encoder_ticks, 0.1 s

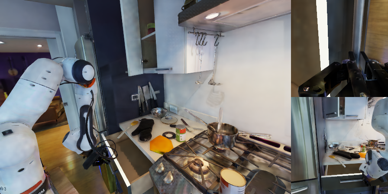R joints 3 35 19 -147 -133 136 79, 379 119 -72, 55 -20 -81, -76 28 -59, 15. Camera 20 -579 555, 75 62 -23, 62 -78 -8
2085,2449,2262,377,532,3593,2942,15

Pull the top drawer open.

2091,2436,2308,322,585,3658,2953,0
